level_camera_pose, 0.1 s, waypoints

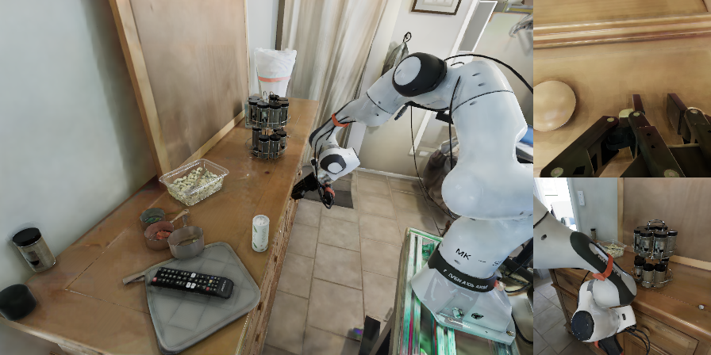R 133 689 934, -69 71 11, -24 -8 -97, 28. Camera 515, 3 54 84, 100 -5 0
R533672483431571511476492403028

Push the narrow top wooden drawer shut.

R529674487431571512474492404028
